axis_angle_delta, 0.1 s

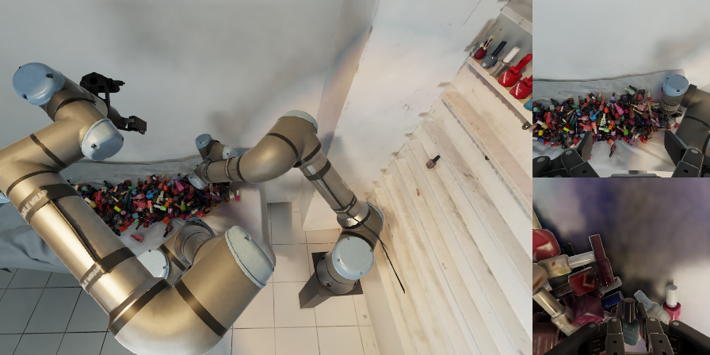R 469 149 113, -19 -16 -97, -31 -93 21, 22. L 370 366 628, 49 2 -87, -2 -100 -3, 87. Camera -188 -29 1145, 57 -4 -82, -6 -100 0

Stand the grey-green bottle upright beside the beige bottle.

right position: 0.1 -0.3 -1.0; rotation: 0.14 -0.87 -0.47 0.2; gripper: 2.2
left gripper: 8.7
